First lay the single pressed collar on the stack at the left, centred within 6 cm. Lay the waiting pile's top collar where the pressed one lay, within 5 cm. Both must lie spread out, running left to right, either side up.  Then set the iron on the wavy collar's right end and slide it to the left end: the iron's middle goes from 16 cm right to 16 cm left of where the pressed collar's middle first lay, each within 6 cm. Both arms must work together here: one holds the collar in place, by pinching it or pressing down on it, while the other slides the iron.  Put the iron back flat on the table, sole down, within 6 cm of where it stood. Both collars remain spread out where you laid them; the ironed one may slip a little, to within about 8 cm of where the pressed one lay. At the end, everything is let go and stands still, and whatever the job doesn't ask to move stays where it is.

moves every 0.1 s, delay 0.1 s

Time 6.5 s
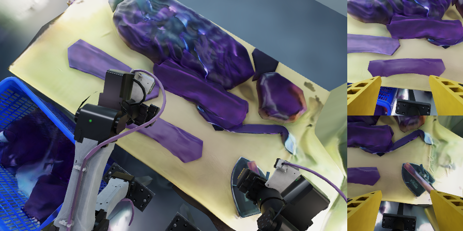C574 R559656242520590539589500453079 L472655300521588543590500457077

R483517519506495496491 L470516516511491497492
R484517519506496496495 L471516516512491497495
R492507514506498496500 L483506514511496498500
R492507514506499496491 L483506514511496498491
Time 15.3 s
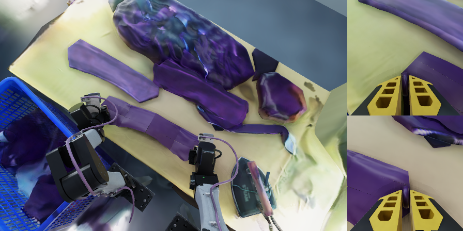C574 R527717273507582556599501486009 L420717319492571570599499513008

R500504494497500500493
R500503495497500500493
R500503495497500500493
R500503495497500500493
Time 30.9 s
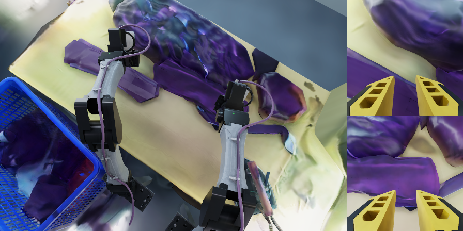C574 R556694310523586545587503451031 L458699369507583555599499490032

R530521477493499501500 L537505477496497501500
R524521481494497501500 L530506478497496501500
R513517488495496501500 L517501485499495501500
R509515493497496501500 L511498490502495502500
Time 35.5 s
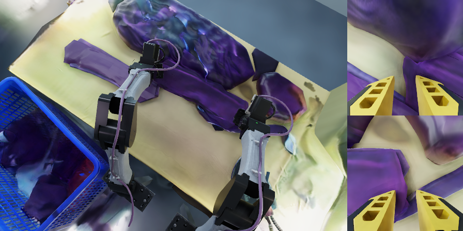C574 R574710303522589539587500451031 L477711361504586551600500493032

R498510502 L500516509
R496513499 L500519507
R495516496 L500522504
R494519494 L499526501
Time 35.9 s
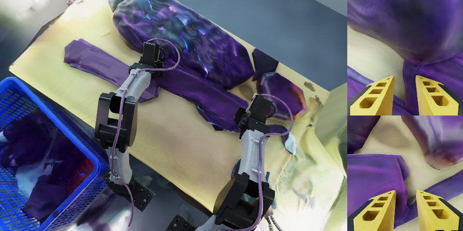C574 R575710305523588542587500451031 L478711363504584554600499493032

R493518493497500501500 L499526500
R493516493497500501500 L498525499497500500500
R493516493497500501500 L498524498497500500500
R493516493496500501500 L498523498497500500500
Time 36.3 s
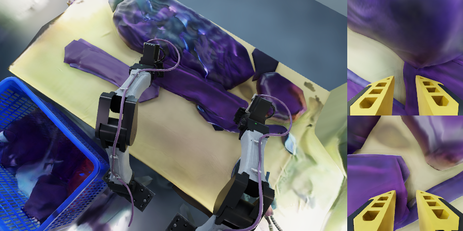C574 R575710305523587543587500451031 L478711364505583555600499493032

R493516492496500502500 L498523498496500500500
R493516492496500502500 L498521498496500500500
R493515492496500502500 L499519498496501500500
R493514492495500502500 L500511498
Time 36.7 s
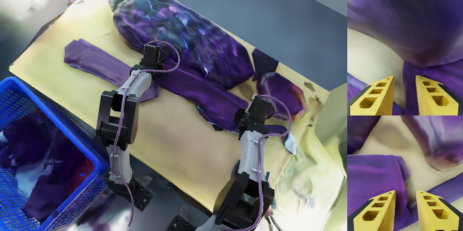C574 R575711305524587544587500451031 L478715364504584554600499493032

R494513491495501502500 L500509498
R495512491495501502500 L500508497
R495511491495500502500 L500508497
R495510492495500502500 L500508497
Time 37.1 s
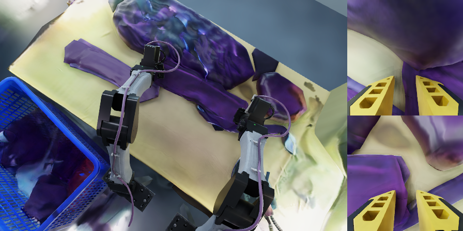C574 R575712305524587544587501451031 L478715364505584555600499492032

R496509493496500502500 L499508496
R495509493496500502500 L499507496
R496508493496500502500 L499507496497500501500
R496508493496500502500 L499507495497500501500
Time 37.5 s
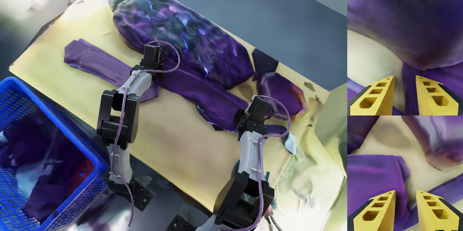C574 R575712305524587544587501451031 L478715364505583555600499492032

R496508493496500502500 L499507495497500501500
R496508493496500502470 L499507495497500501468
R496508493496500502470 L499507496497500501468
R499508491495501501489 L496507496497499502488
R500507491495501501491 L498507494496500501493
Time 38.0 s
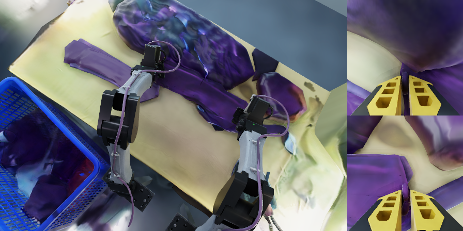C574 R574712306523587545588502452010 L479715365506583556600498492008

R500507491495501501491 L498507494496500501492
R500507491495501501491 L498507494496500501492
R500507491495501501491 L498507494496500501492
R500507491495501501491 L498507494496500501492
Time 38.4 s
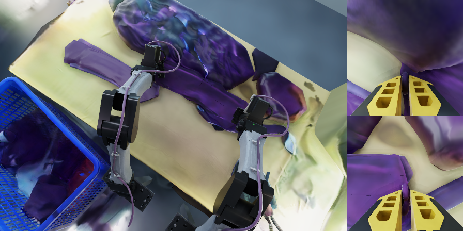C574 R574712306523587544588502452010 L479715365506583556600498492008

R500507491496501501491 L498507494496500501492
R500507491495501501491 L498507494496500501492
R500507491495501501491 L498507494496500501492
R500507491495501501491 L498507494496500501492
R500507491496501501491 L498507494496500501492
R500507491496501501491 L498507494496500501492
R499503492495501501491 L498503494496500501492
R499500493495501501491 L499500494496500501492
R497489495495501501491 L501488495496500501492
R496478497496501501491 L502476495496500501492
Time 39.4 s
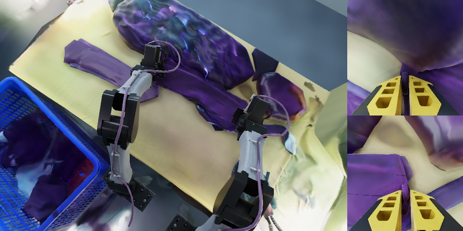C574 R574712305522587544588502452010 L479715365506583555600498492008

R494463497496501500491 L500458494497500501492
R492448500 L498442494
R485439498 L487430491
R480430497504501497491 L479418488504500499492
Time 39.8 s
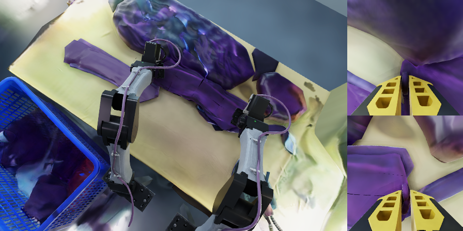C574 R570710302519592536588501452010 L478713362504588548600500492008

R487433500507502496491 L482424493507500499492
R485433499509502495491 L475435491508500499492
R483438497510502494491 L472450487506501499492
R478443493510502495491 L468457480505502499492
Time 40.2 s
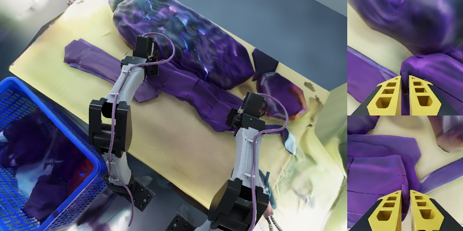C574 R563705299516594531588500453010 L471701359502588548600501495008

R473449490509501495491 L465464474503501500492
R473452491510501496491 L466467473503502500492
R473456491510501496491 L467469473504502500492
R484457497511502495491 L479471480504503499492
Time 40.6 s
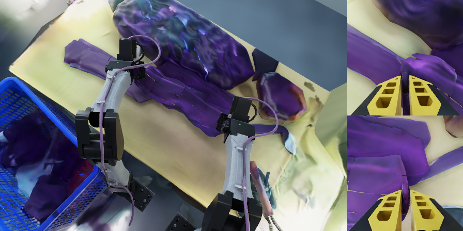C574 R552702293515595529589499455010 L459698352500589546600502498008

R484458497511502495491 L478472480505503499492
R482459496511502495491 L476472480505503500492
R476460492510501496492 L469474475505503500492
R483459498511501496492 L476471483506503500492
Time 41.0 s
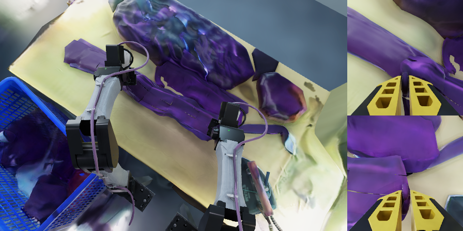C574 R542701286514595527590499457010 L448698344499590543600502500008

R483460498511502496492 L477472482506503500492
R482462495511502496492 L477474481505503501492
R475464490510502497492 L471475475505503501492
R482463496511502497492 L476475481505502501492
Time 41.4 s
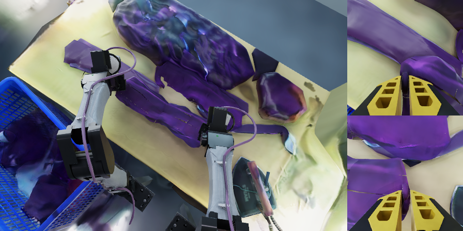C574 R534700283514595526591498458010 L440698339498591542600502500008

R483463497511502497492 L477475481505503501492
R481465495510503497492 L477476480505503501492
R475467491509502498492 L472477475504503501492
R481467495510502498492 L477476480505503501492
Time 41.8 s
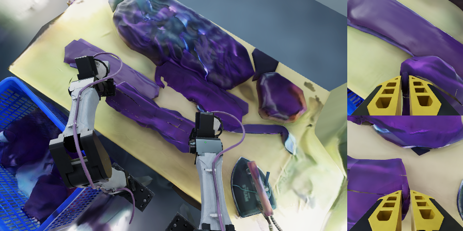C574 R526700278513596526592498460010 L430697333497591541600503502008

R483471494510503498492 L479480481505503501492
R482476493510503498492 L479485480505504501492
R482477494510502498492 L481487480505504501492
R484485498511502499492 L481494483505503502492
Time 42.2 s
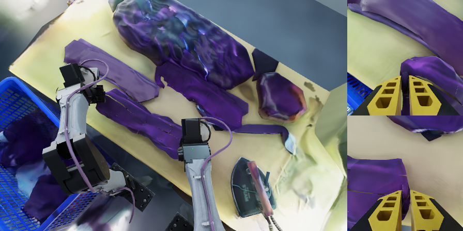C574 R517701272513596523592497462010 L420699326496592539600503504008

R489492502512503499492 L486501489506504502492
R496500508512504499492 L493506498508505502492
R499499518515503500492 L495507506509504503492
R501492527517502500492 L498503512510504503492
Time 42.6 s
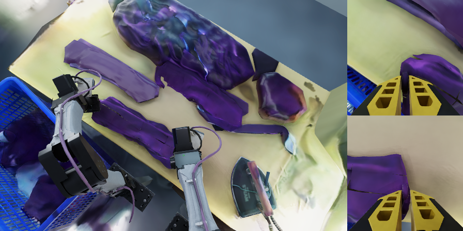C574 R513708265513597518592495461010 L416706319496593536600502504008

R503492530516502500492 L499503516510504502492
R504492531515501499492 L500501517509503502492
R505494529514501499492 L501499517508503501492
R504490527513501499492 L501496515508503501492
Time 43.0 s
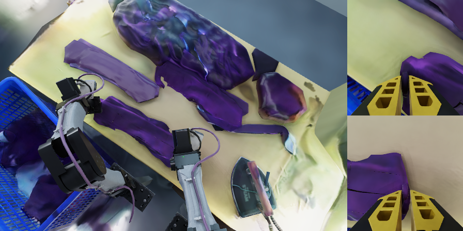C574 R513713266513597521592496461010 L415711320495593537600503504008

R506488526513501499492 L500494514508502501492
R507487526512501499492 L501496513507502501492
R508489524511501499492 L501499512506502501492
R509490523510501499492 L501500511505502501492
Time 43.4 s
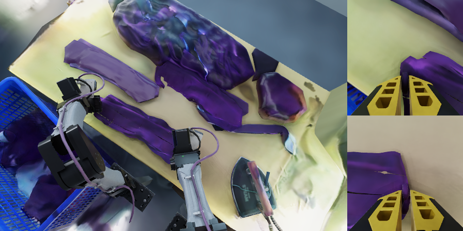C574 R513715268513596524592498460010 L415712322496592540600503503008

R510491521510501499492 L502501510505501501492
R510492519509501499492 L502502510504501502492
R510492517508501499492 L502502508504501502492
R510491515507501498492 L502502506503502501492
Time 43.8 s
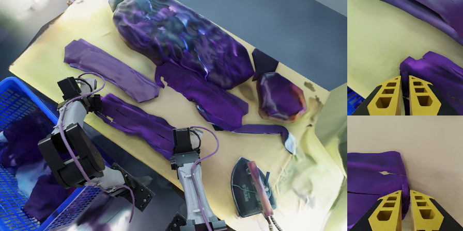C574 R513715271512595527592500460010 L415713324496591542600503504008

R510490512506501498492 L502502504502502501492
R510490512506500498492 L502501503
R510490511506500498492 L502501503
R510490511505501498492 L502501503
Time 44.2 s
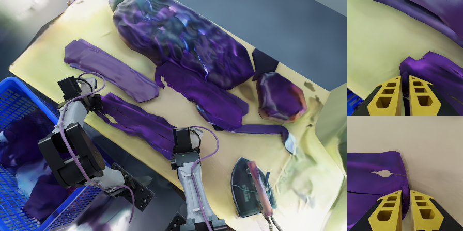C574 R513715271512595528592500460010 L415713324496591542600503504008

R509490510505501498492 L502501503
R508490508504501498492 L502501503
R507491506503501498492 L502501503502502502492
R506492505503502498492 L501501503502502502492
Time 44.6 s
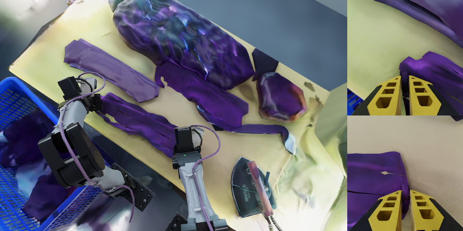C574 R514715273511595530592501461010 L415713324496591542600503504008

R506492504502502498492 L502502503502503502492
R505492504502502498492 L501502502502503502492
R505492504502502498492 L501501502502503502492
R504492504502502498492 L501501502501503502492
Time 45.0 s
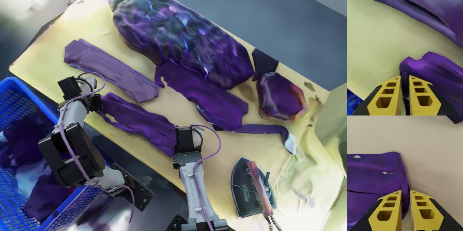C574 R514715273511594531592502462010 L415713325496590543600502504008

R504493503502502498492 L501502502501503502492
R504494502502502498492 L501502502501503502492
R503495501 L501501502501503502492
R503497501 L501501502501503502492
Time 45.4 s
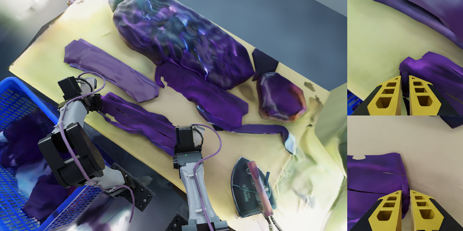C574 R515714274512594532592502462010 L415713325496590543600502505008

R502499500 L501501502501503502492
R502500500 L501501502501503502492
L501501501501503503492
L501501501501503503492
L501501501501503503492
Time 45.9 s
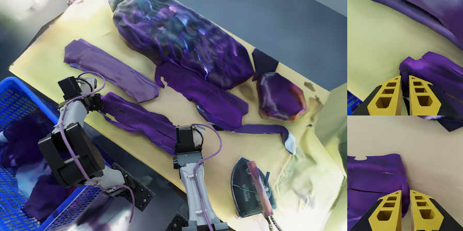C574 R515713274513594533592501461010 L415713325496590543600502505008

L500501501501503503492
L500501500501503503492
L500502500501503503492
L500502500500503503492
R500501499500501500514 L500501500500503503515
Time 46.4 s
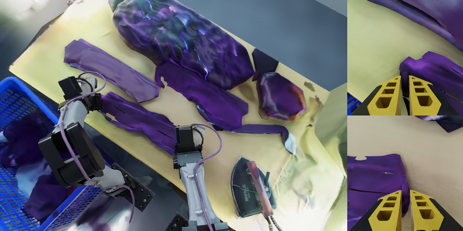C574 R515713274513594533592501461010 L415713325497590543600502504008

R500501499500501500514 L500501500500503503515
R499501499499500501512 L500501500500503502511
R486502500499496506500 L499494501502502503500
R481503501500494507500 L498490504504501503500
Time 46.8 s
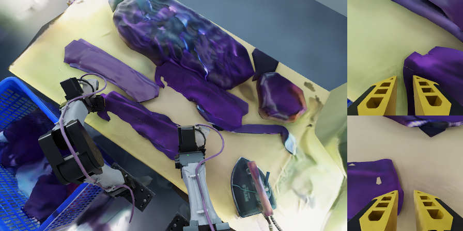C574 R520713274522592532589495455023 L416716324497591541600502503022

R481502502500494507500 L498490504504501503500
R483502502500494507512 L498489504504500502512
R484502501499495507512 L498489505504500502512
R486502501499495506507 L499490504503500501506
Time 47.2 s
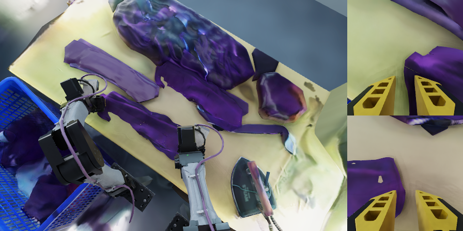C574 R519713274520593531590496456031 L415715324496591541600503502030

R490502501500496504500 L499493503
R494501501500497502500 L500497501
R498500501
L500498501
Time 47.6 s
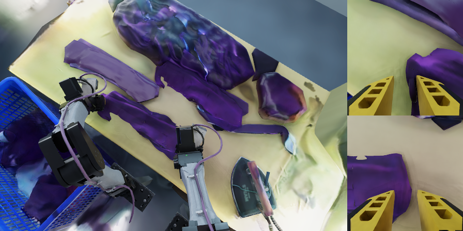C574 R516713274514594531591500459035 L415714325496590543600504502033

R501498500 L500497500
R500485498 L501485496
R498473494 L502473492
R497463493 L502466488
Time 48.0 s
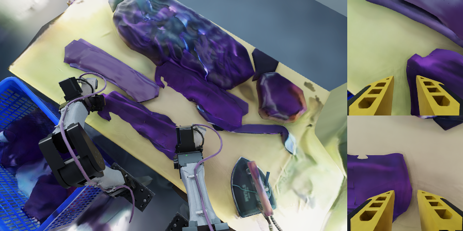C574 R516712273514594532592500460035 L415712325495590544600505502033

R498461491 L502466487
R500476490 L502479490497500498500
R502491490497502499500 L502491493497500498500
R503500490496503499500 L501499494496500498500
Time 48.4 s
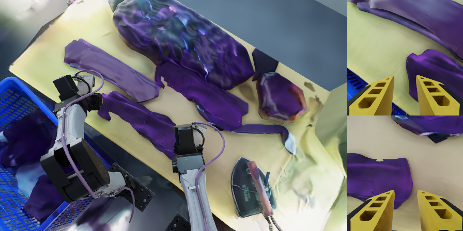C574 R514701274513593535592502461035 L416702323494588546600506501033

R503501493497503499500 L500501495497500498500
R503500496498503499500 L500500497497500498500
R502500497 L499499498
R502499499 L499498499
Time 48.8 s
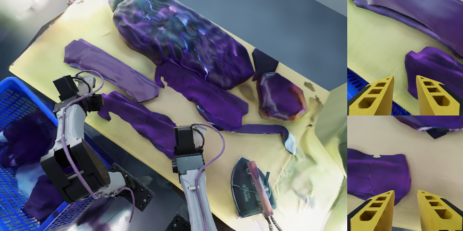C574 R514701272513594532592501461035 L417702322495590544600505501033

R502499500
R503499500 L499502499
R503500501 L499503499
R502500500 L499502500
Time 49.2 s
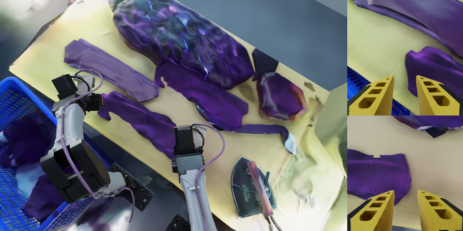C574 R514701271513594532591501459035 L416701321495590543600505501033

R502500500 L500502501
L501502501
L501503501
L501503500
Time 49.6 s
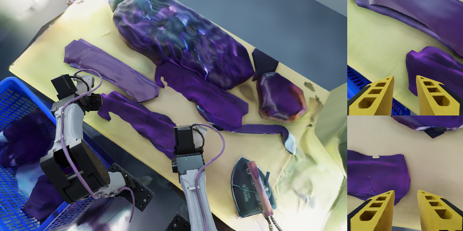C574 R515701271514594532591500459035 L416701321495590543600505501033

L501502501
hold
hold
hold
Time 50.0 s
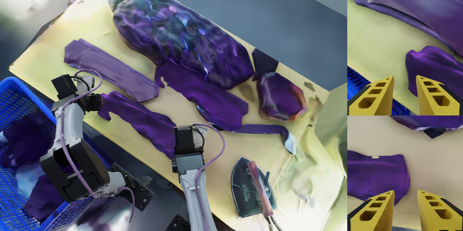C574 R515701271515594532591500459035 L416702321496590543600504501033

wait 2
R501498499501498500500 L500500501502502500500
R502496499501497500500 L501500501502503499500
R506489496501494500500 L501499502504508498500
R509483494502491500500 L502499502506512497500
R511475491503487500500 L503499503508517496494
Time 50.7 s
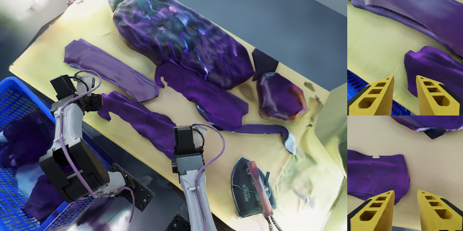C574 R515700271515593533592499461035 L416701321499589545600502497033

R514471489503485501500 L505498505510522495494
R513472487502482502500 L507498506511525494493
R512473487502481502500 L509496507512526494500
R513474486502480502506 L510494507512527493495
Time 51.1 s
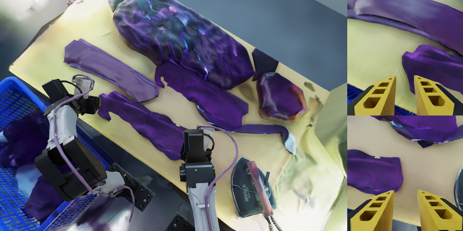C574 R521690268512592538596499472035 L416701322515585551597497477024

R514474485502479502506 L512495505512527493500
R520479480503480502507 L513498503510525492494
R524485476503481502500 L515501500509523492500
R518492479502483503500 L514500498506518493500
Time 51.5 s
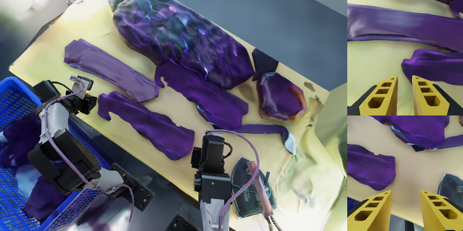C574 R530682263508590542599499484044 L416701325531577555589497455018

R517500477501483503505 L514501496505516494500
R518507475500483503505 L512501496505514494500
R524508471500484503500 L511503496504514494500
R513507478501486504500 L510503495502510494500
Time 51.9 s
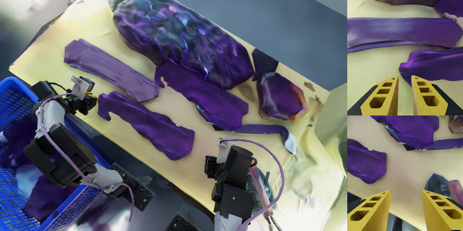C574 R539680257506590543600498490048 L417701326539574555583498444018

R511506479502485504505 L511503495502510494493
R513507478502485504505 L511502495503511493493
R522507473502486504500 L511503495503512493500
R513506480503487504500 L510503494502509493500
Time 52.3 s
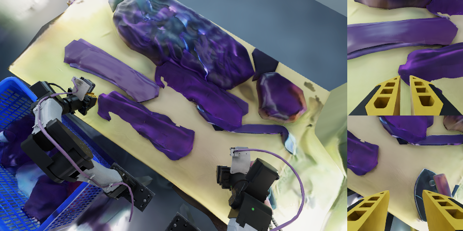C574 R549681250503590543600498496052 L418702326546571554577499436011

R511506482503485504505 L512503493501509493500
R513506482504484505505 L512502494502510492500
R523506477504485505500 L511503495502511492500
R515503486504487505500 L511502493501509492500
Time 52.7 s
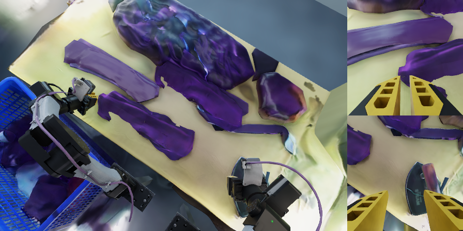C574 R557682242500590543600498502057 L418703327552568552570500429011

R515500489506485504505 L512502491501509492500
R516499487507485504505 L513501491501510492500
R522501482507487504500 L512502492501511491500
R516502487506488504500 L512502492500509491500
